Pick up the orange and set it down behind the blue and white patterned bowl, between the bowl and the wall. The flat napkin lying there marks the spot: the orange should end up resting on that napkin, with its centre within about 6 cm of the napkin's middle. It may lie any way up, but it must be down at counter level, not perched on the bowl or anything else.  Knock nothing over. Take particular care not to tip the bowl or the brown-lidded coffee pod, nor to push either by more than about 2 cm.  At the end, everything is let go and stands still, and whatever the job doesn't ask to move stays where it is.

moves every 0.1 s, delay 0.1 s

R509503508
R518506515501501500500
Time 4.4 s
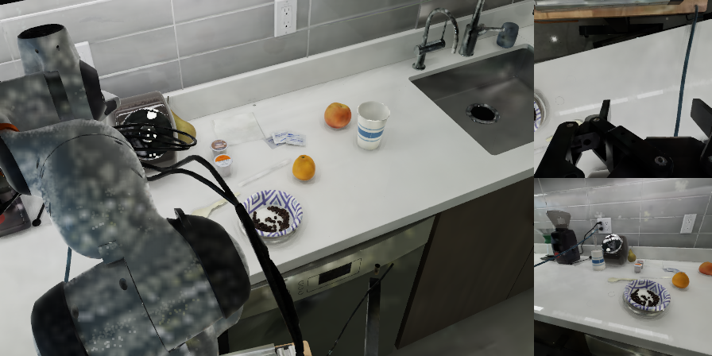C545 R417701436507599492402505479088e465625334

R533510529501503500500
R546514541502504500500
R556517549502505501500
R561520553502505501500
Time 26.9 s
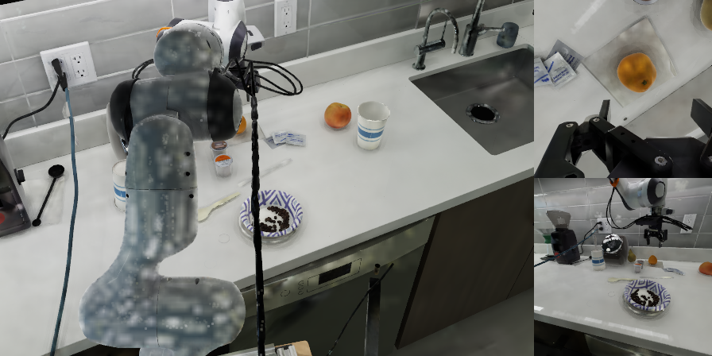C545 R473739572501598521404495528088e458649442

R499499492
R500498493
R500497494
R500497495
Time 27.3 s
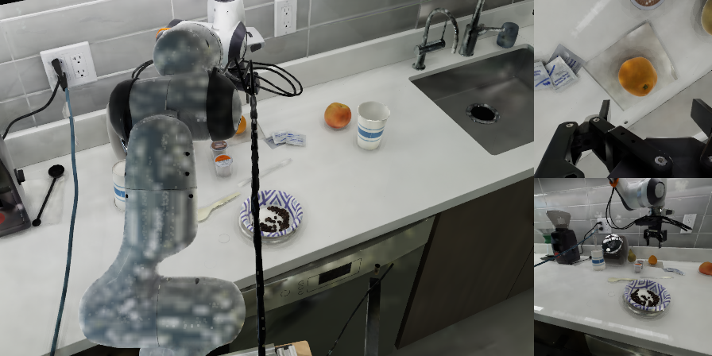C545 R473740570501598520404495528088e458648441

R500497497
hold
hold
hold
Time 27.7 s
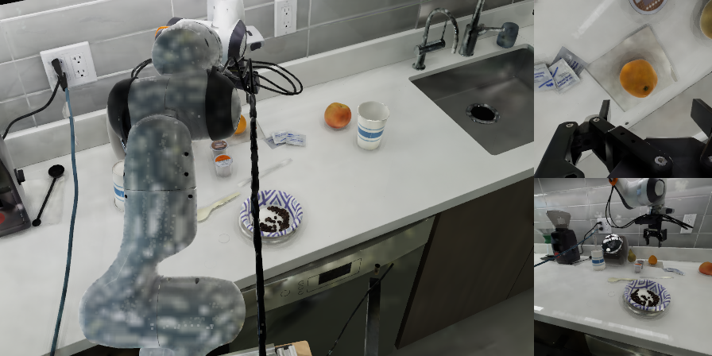C545 R473739569501598519404496528088e458647441

hold
hold
hold
hold
hold
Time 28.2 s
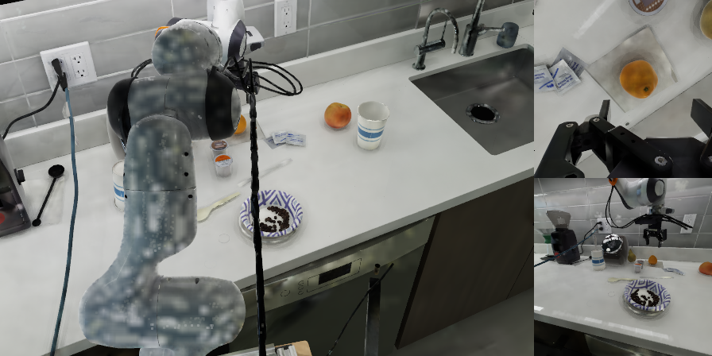C545 R473739569501598519404496529088e458647441

hold
hold
hold
hold
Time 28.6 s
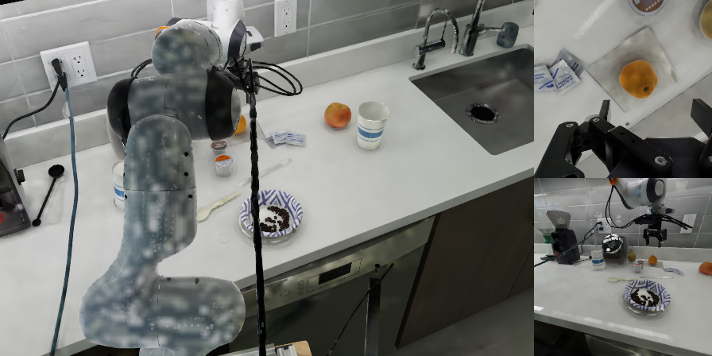C545 R473739569501598519404496529088e458647441

hold
hold
hold
hold
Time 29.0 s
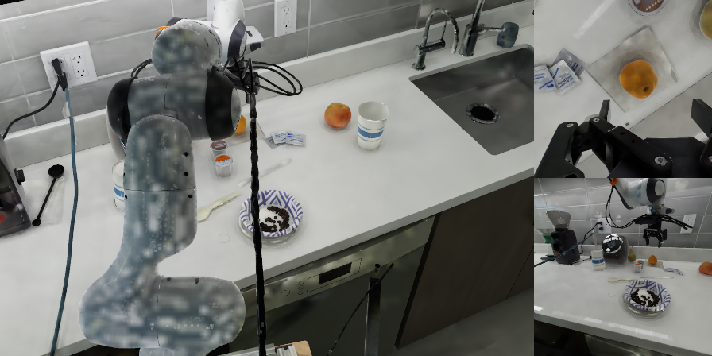C545 R473739569501598519404496529088e458647441

hold
hold
hold
hold
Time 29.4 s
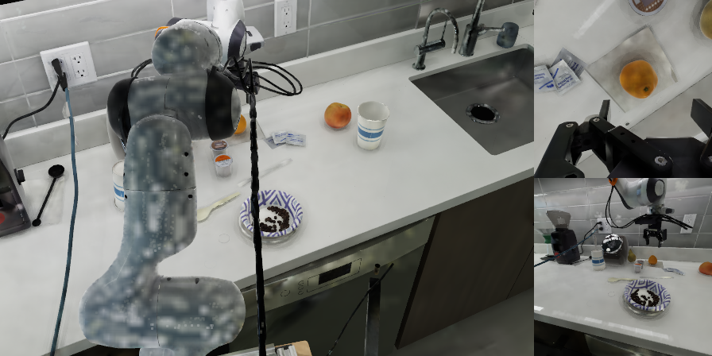C545 R473739569501598519404496529088e458647441

done
